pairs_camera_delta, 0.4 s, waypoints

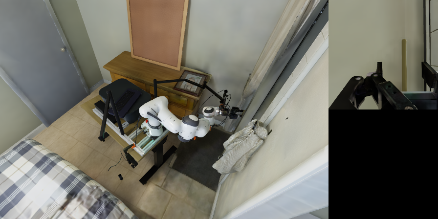R 680 34 1364, 83 8 -55, -46 64 -61, 62. Camera 1281, 0 -68 -73

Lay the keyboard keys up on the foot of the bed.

position x=-127 y=+82 z=+31 rotation rx=-0.9 ry=+12.1 rz=-6.5 grip=+1
